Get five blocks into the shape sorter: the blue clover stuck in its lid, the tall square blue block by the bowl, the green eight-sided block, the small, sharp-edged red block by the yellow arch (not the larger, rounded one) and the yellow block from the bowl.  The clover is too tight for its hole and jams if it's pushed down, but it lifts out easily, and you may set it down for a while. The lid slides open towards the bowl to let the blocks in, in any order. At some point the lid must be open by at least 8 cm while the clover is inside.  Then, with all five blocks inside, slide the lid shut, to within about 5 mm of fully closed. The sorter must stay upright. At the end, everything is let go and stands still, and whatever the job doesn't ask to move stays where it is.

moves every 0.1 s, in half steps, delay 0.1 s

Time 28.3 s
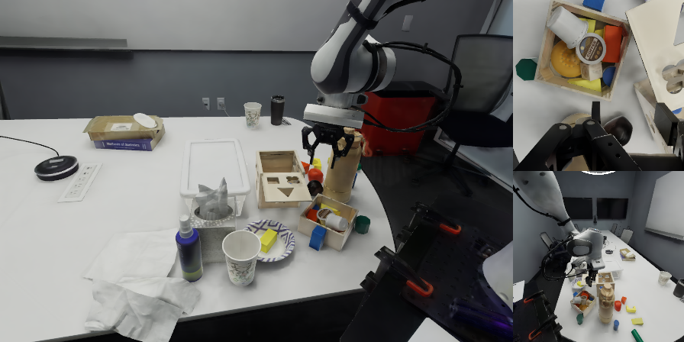C534 R549606417497599490406501534055e588454357

R568486446503564500500
R569492448503564500500
R568496449503564500500
R568506449503564500500
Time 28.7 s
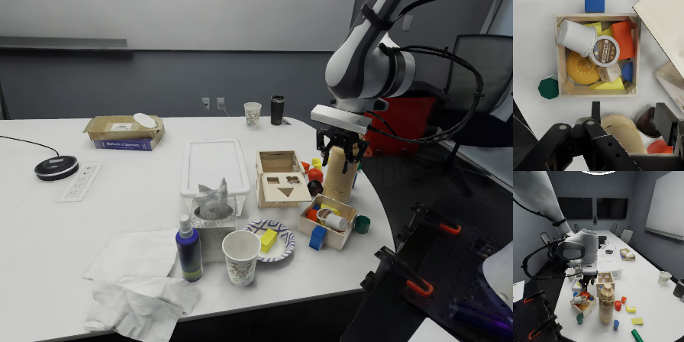C534 R558607413496600493422501562055e591451354

R566514451503564500500
R565524452501564499500
R563532453503564497500
R562544458503564497500
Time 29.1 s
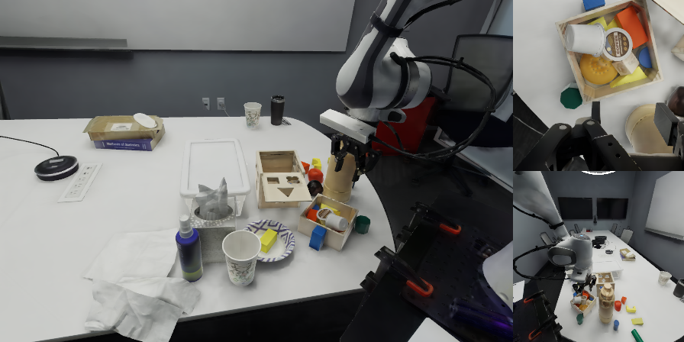C534 R566610409494600496443500582055e591451354

R560554459502564496500
R560568462500564494500
R562576466500564494500
R559580469499560496500
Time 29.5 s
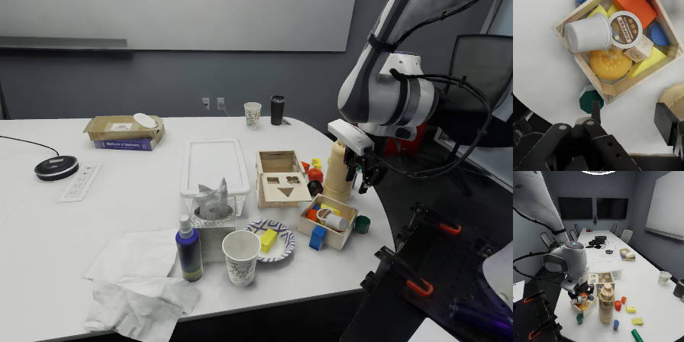C534 R572616406495600499466499594055e589453356

R553576471499556496500
R544566480499548499500
R534556487499540499500
R527546488499534499500
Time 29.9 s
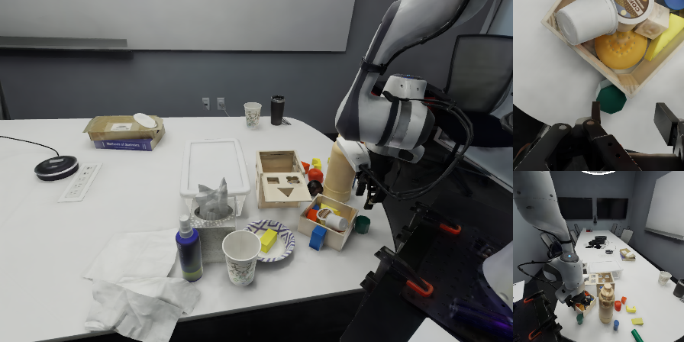C534 R579628402497600500493500600055e589462369

R523536489499528499500
R517528489500524500500
R516522488501522499500
R516518488500520500500
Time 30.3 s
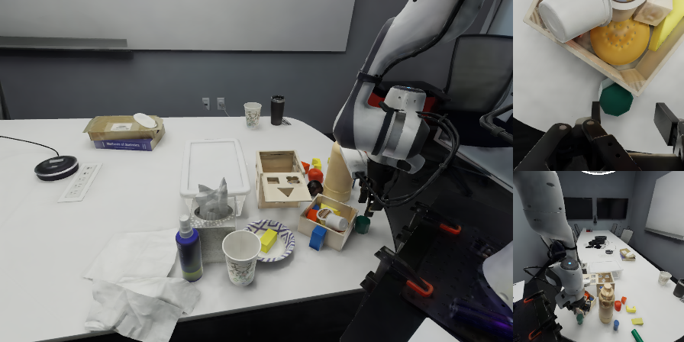C534 R582634402498600500504500600055e592467376

R517516486499520499500
R517516486499518499500
R514512486500516497500
R512506486500514497500
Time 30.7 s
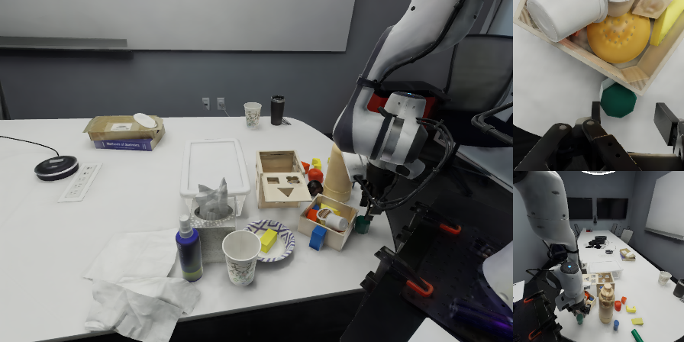C534 R583637401498600500509500600055e594470380

R510500487500512500500
R509496489500510500500
R509494489500508500500
R512494489500508500500
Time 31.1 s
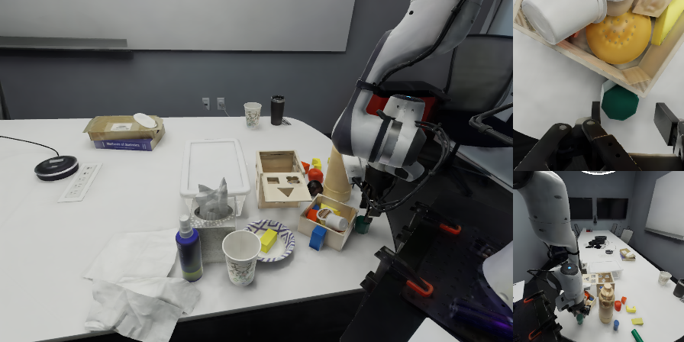C534 R583638401498600500511500599055e595472382

R510494487499506499500
R510494487e503496497
R507496490
R502496493
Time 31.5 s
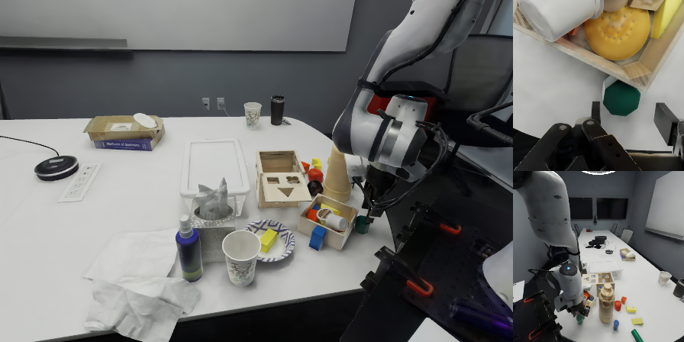C534 R584638401498600500516500599055e596472382

R497496503
R497496506
R498496507
R497496506
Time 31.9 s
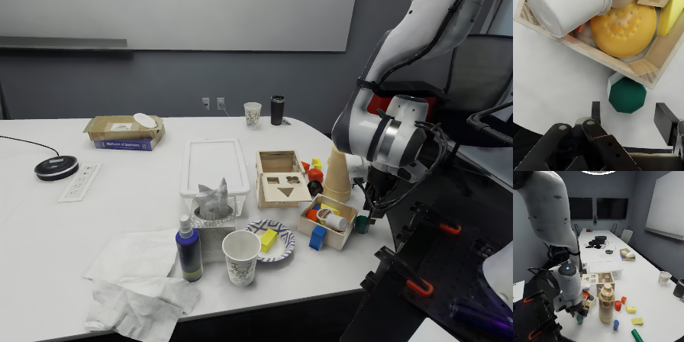C534 R584638399498600499515501599055e596472382

R497496506
R498496504
hold
hold
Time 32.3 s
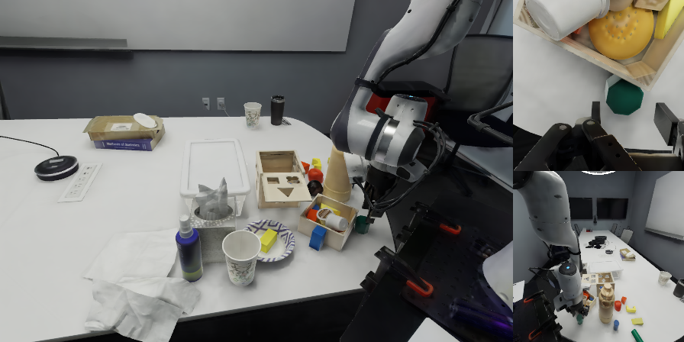C534 R584637400498600500515500599055e596472382

hold
R503502497
R502502496
R499502496
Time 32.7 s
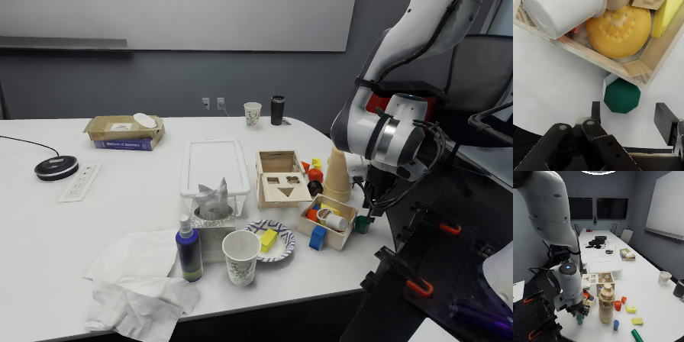C534 R584637400499600500515500599055e596472382

R500502497
hold
hold
hold
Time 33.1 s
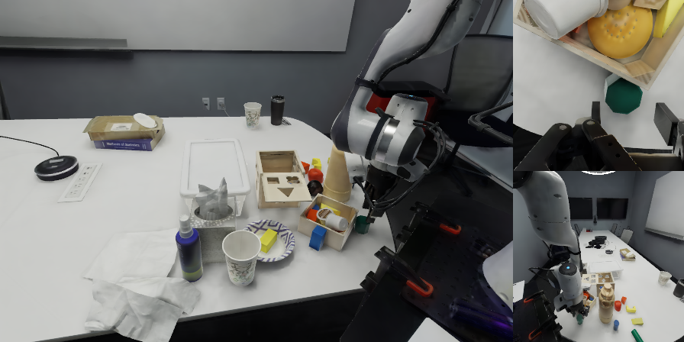C534 R584637400498600500515501599055e596472382

hold
R496510498500504500500
R492520497500506500500
R492522497500508500500e515528527
R492528497500508500500
R496532501501506499500
R498536504
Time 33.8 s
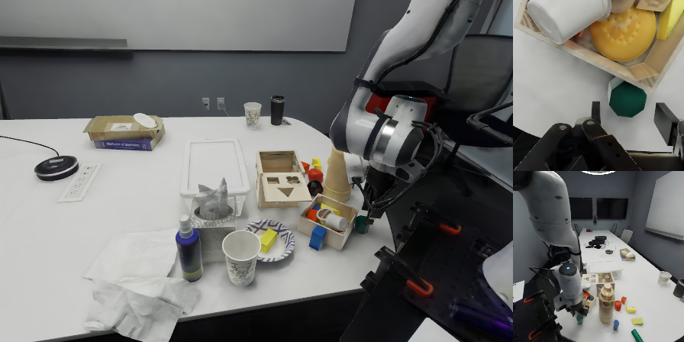C534 R583638399498600499517501599055e596473383

R498538504
R497538506
R496538504
R494532506
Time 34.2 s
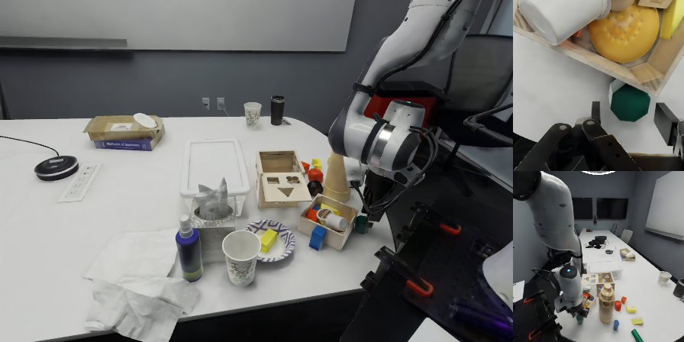C534 R584641399498600499518502598055e598476386

R494524506
R496518507
R496514507
R496512507
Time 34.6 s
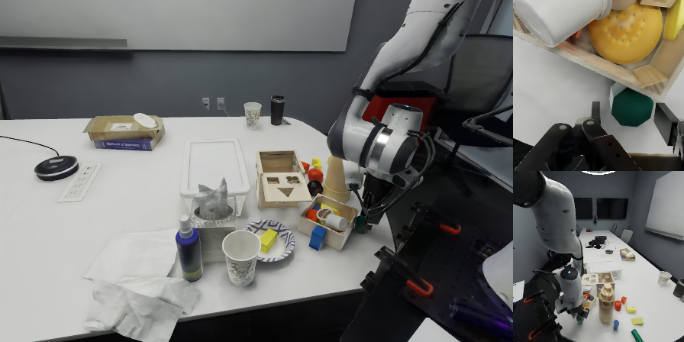C534 R584643399498600498519502598055e599479388

R497512506
R497512503
R499512501
R500508500
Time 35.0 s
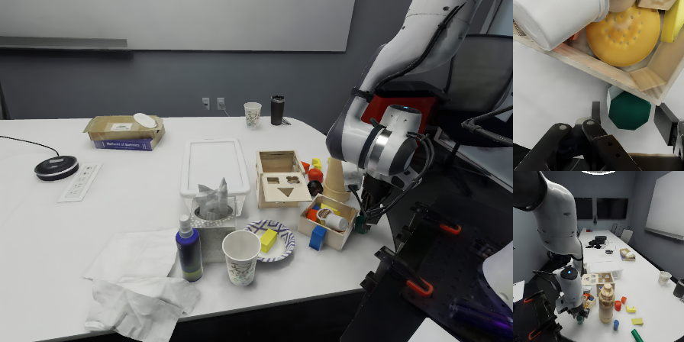C534 R583644400499600500518501598055e599480388

hold
hold
R497496500
R497496500
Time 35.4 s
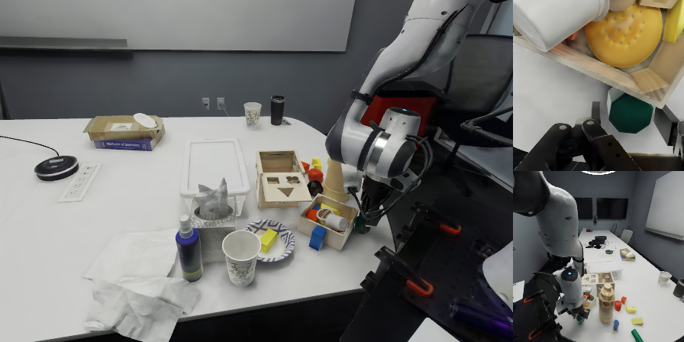C534 R583645400499600500518501598055e600482390

R500496500
R500496500
R501496499
R501496499
R501496499
R501496499
R501496499500500500460
R501496499500500500460
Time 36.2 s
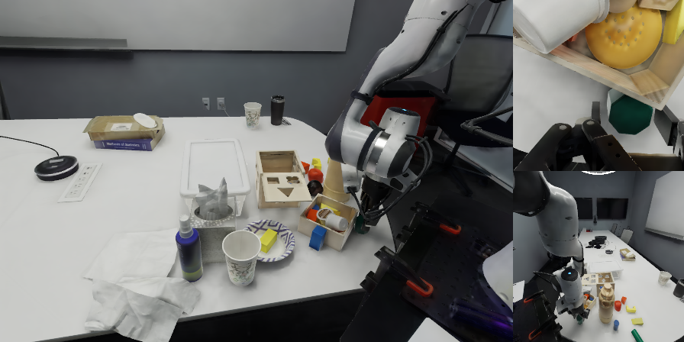C534 R583645400498600500518501598054e600482390

R501496499500500500460
R501496499500500500460
R501496499500500500462
R501496499500500500462
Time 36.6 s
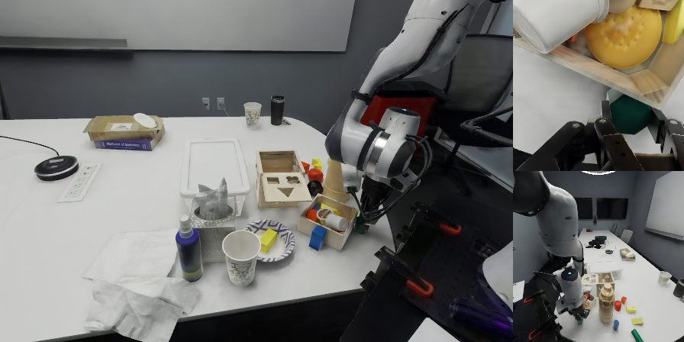C534 R583645400499600500518500598038e600482390

R501496499500500500462
hold
hold
hold
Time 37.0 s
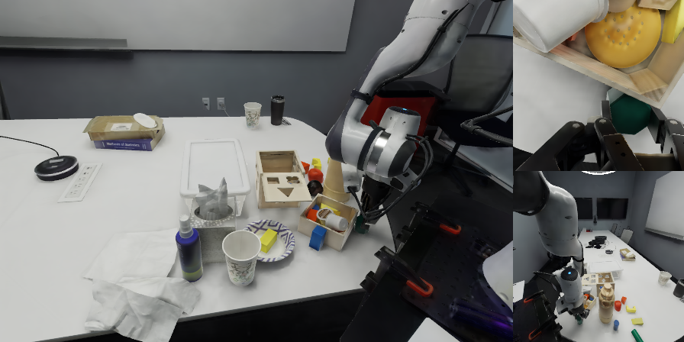C534 R583645400499600500518500598038e600482390

hold
R504486490
R509470480
R513436476500494503490
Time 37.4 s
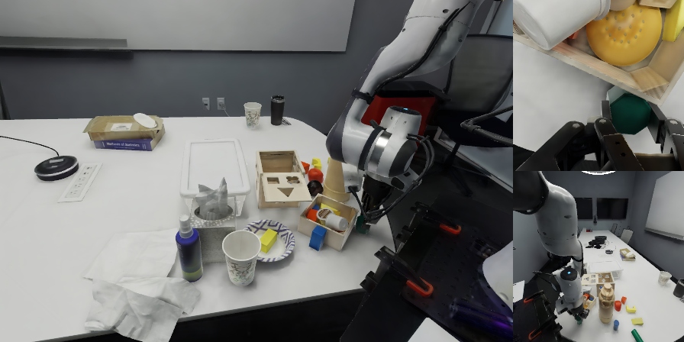C534 R584644399499600500518500598038e600480389

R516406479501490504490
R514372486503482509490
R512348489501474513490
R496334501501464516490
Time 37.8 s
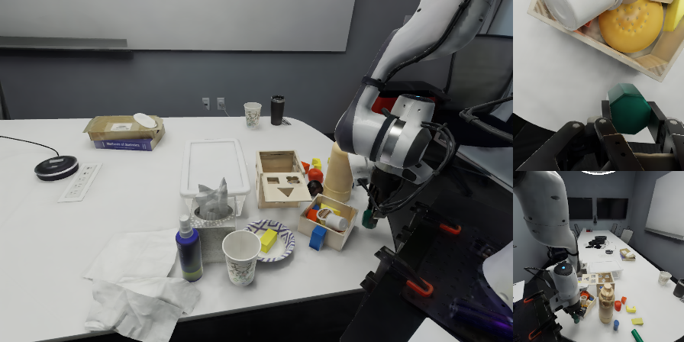C534 R586634396497600500514500599035e601470381

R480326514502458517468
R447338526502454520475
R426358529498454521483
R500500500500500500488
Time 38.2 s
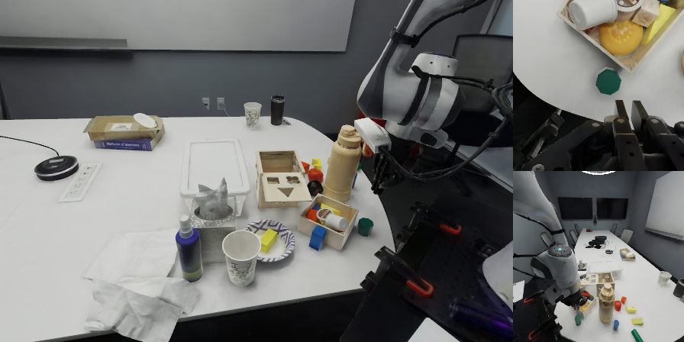C534 R584615400491600500495500600012e599451358

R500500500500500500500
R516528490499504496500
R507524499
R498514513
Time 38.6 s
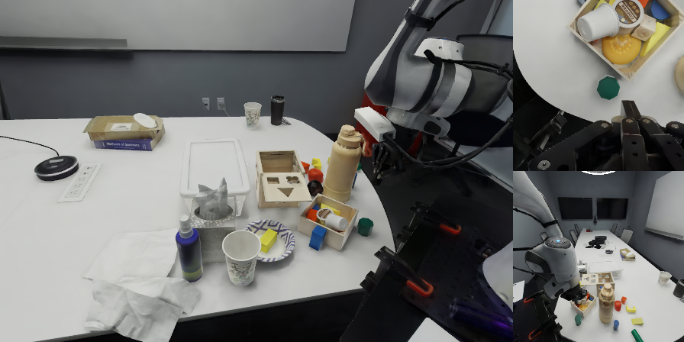C534 R581608399488599499491500600000e602446350

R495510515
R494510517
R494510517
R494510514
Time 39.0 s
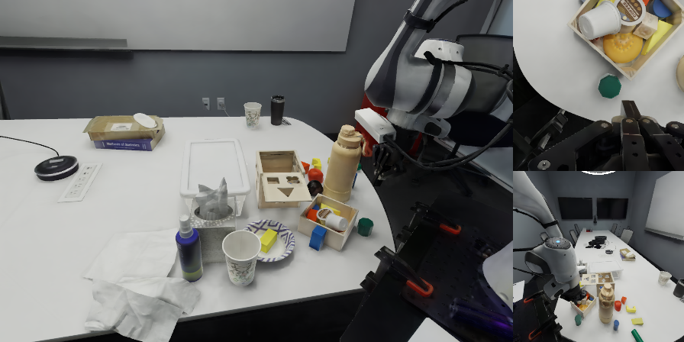C534 R582609399488599499491500600000e602446350

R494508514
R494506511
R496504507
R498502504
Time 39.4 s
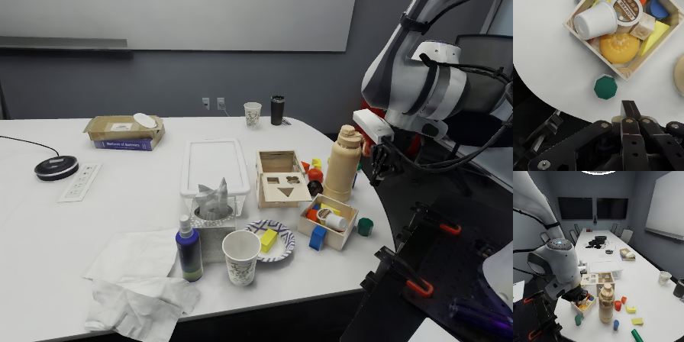C534 R581610401488599499489499599000e600447352

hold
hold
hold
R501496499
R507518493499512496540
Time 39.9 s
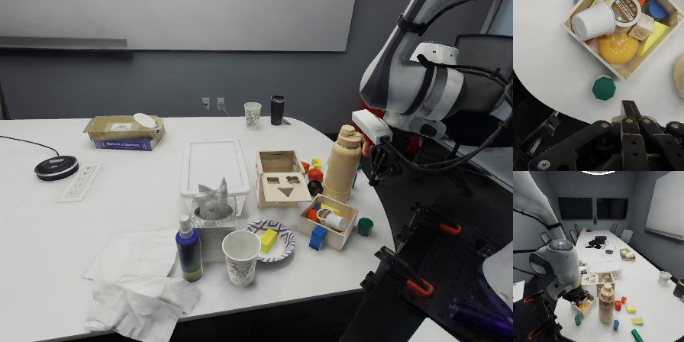C534 R581610401488599499489499599000e600448353

R513538488496522493540
R517568483495532489540
R516590482493536487540
R513600485492536489537
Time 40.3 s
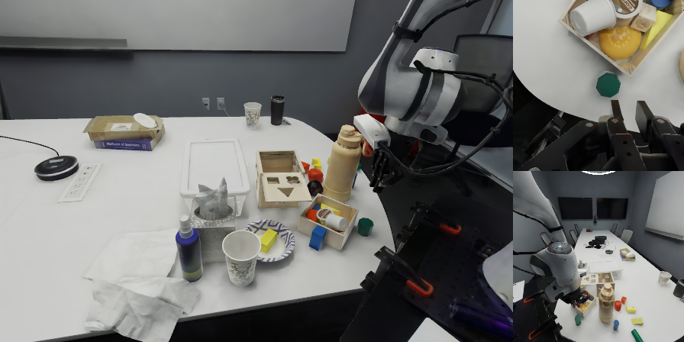C534 R583614400491600500498500600025e598450356

R507578493493528493528
R504572499496520496520
R501562504497516497511
R498554504499512499500
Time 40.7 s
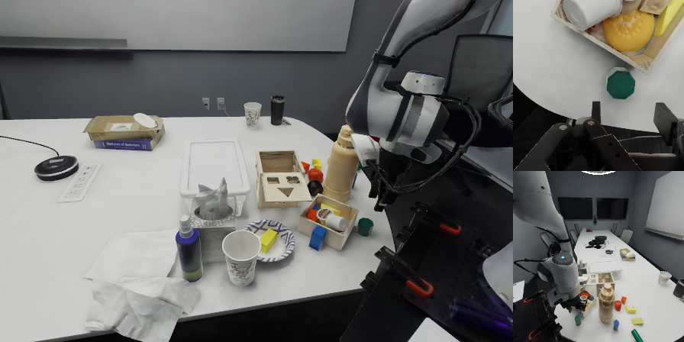C534 R585625397496600498510503599056e594458367

R498550504497508500500
R498544504
R500536506
R500530506500504500500
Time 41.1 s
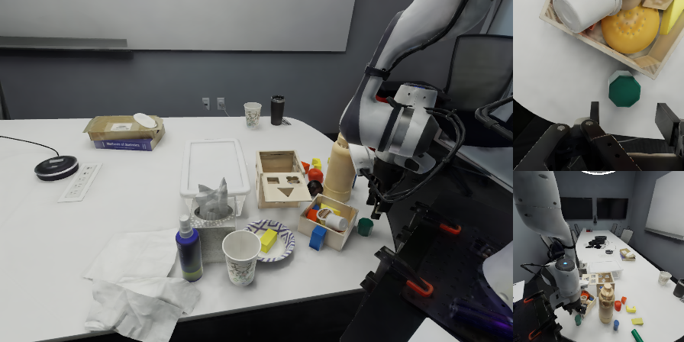C534 R585632397497600497514504599057e595465375

R501526504
R500524503
R499524501
R500520503
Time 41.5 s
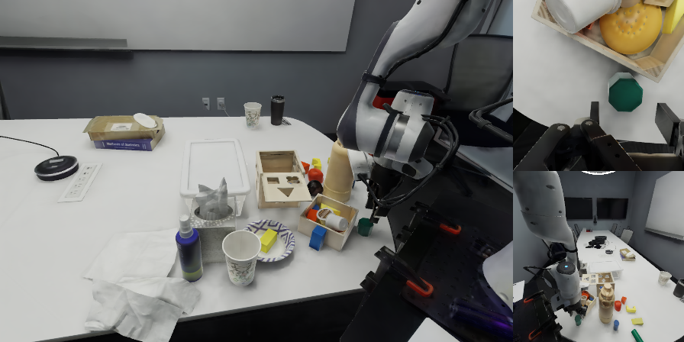C534 R585635397497600497515503599057e596468379

R500514503
R500508506
R500504506
R498502504
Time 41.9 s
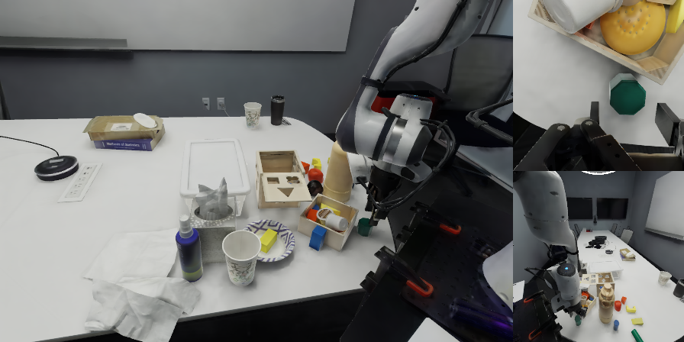C534 R585637397497600497516504599057e597471381

R498502504
hold
hold
hold
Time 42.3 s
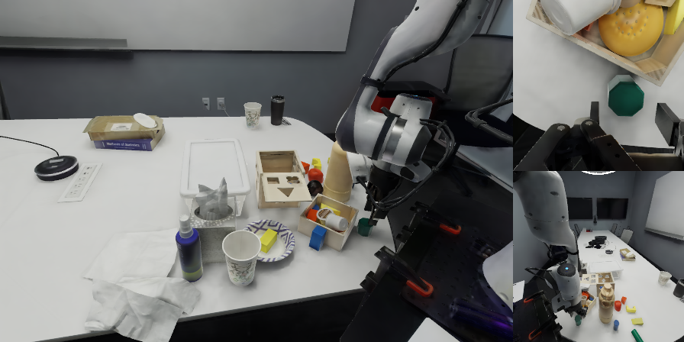C534 R585637397497600497516503599057e598471382

hold
hold
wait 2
R501512501500502500500
R500522503
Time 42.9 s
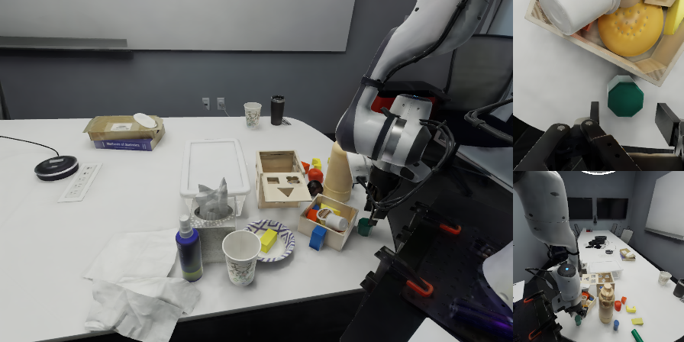C534 R585637397496600497516504599057e598471382

R500522503
R500526500
R500526500
R497526500
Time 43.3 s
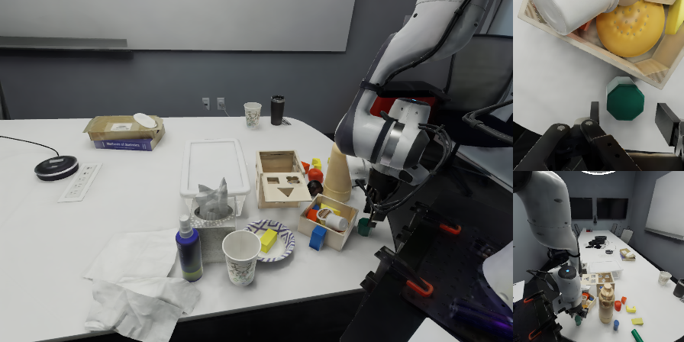C534 R585640397497600497516503599057e600474385

R497524500
R497524500
R500524500
R500518500
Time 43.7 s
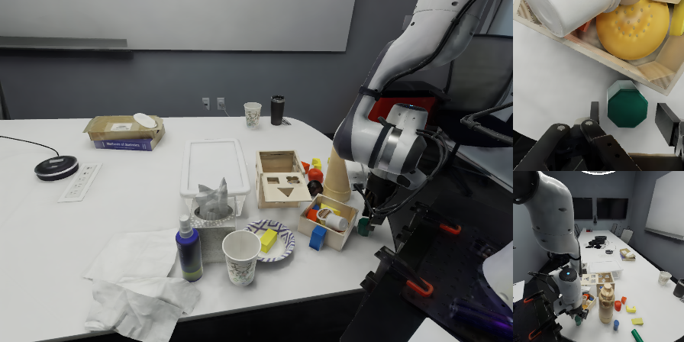C534 R584643397496600497516503599057e601478388

R500512500
R500506500
hold
hold
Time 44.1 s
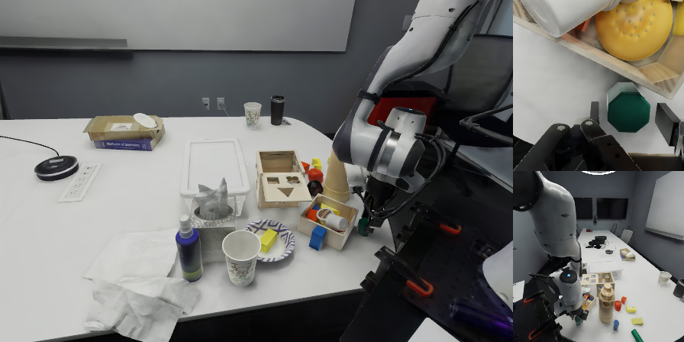C534 R585645397496600497516504599057e602480389

hold
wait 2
R500500500499500501460
R500500500499500501460
R501500499499500501460
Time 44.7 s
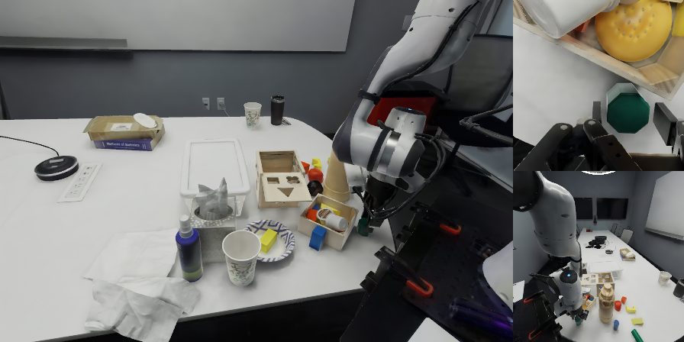C534 R584645398496600497516504599049e602480389

R500500497499500501460
R499494496499500501462
R499494496500500500462
R499494496500500500462
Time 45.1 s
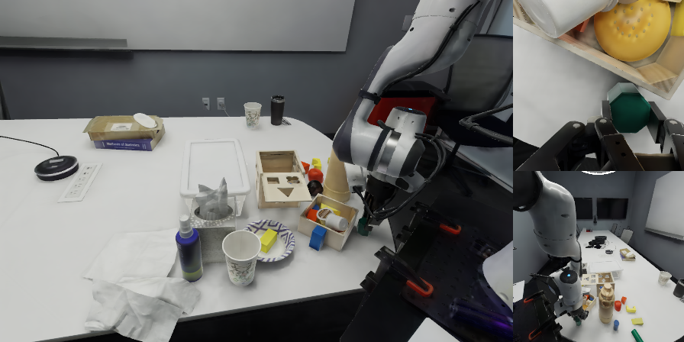C534 R584645398496600497516504599038e602480389

R499494496
R502494496
R502494496
R502494496
R507480487
R513464476
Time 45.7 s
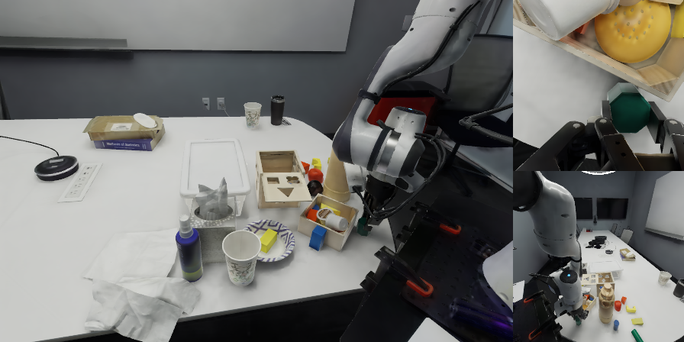C534 R584645398496600497516504599038e602480389

R519428474500496503490
R523394475500490503490
R520358483501480507490e490342363
R516332488501474510490
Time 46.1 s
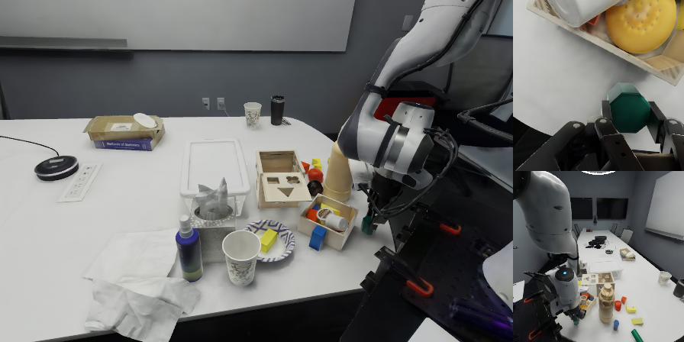C534 R586641395496600497515504599038e604476387

R512360489501478507490
R493354498503472509490
R476350504501466513490
R451358522500460517490
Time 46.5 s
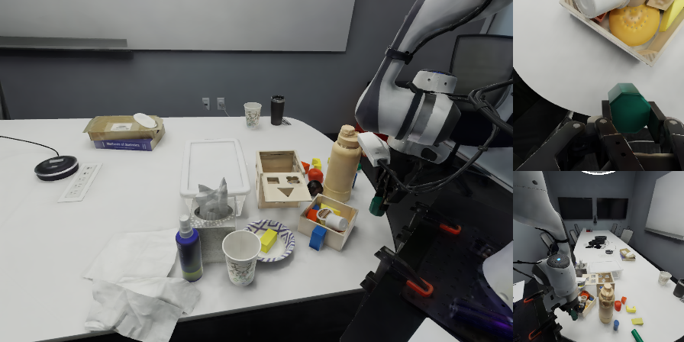C534 R587621396492600497501503600038e602455366

R430362534500456520490
R421392542498460518490
R420424546498464516490
R417452552495468513490
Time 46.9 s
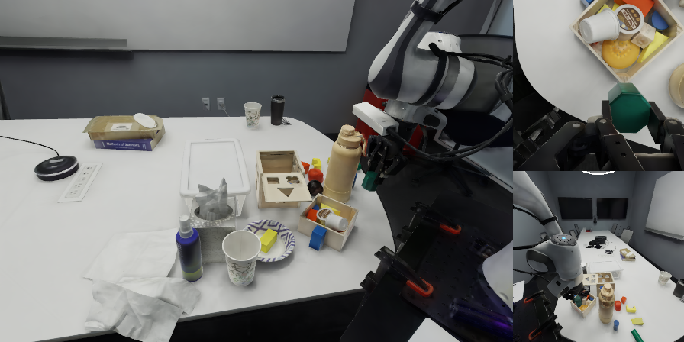C534 R580606401486599496481502598038e604445349

R438476540496478510490
R435490545494478508490
R432502551494476508490
R419506560493472510490
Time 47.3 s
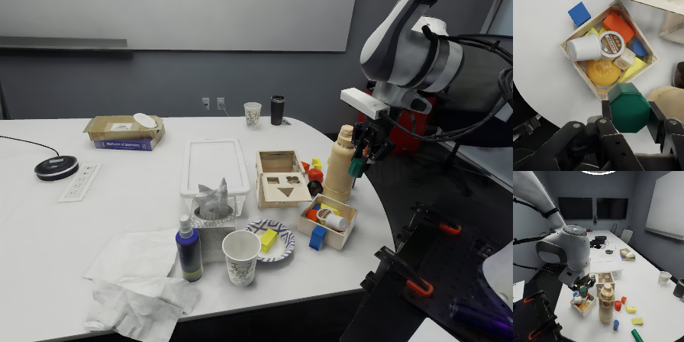C534 R571599408482598494469500595038e605444347

R432508551493478507490
R428512552493478507490
R422512555493476507490
R414512560493472510490
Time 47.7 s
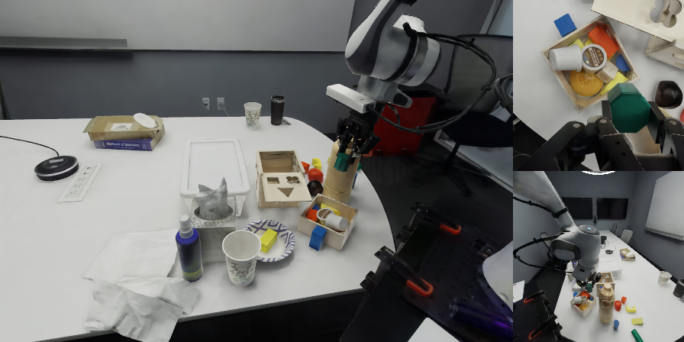C534 R562600415479597490458500591038e602447353

R428510549494478508490
R427512554493478510490
R425512555491476508490
R415510562491472508490
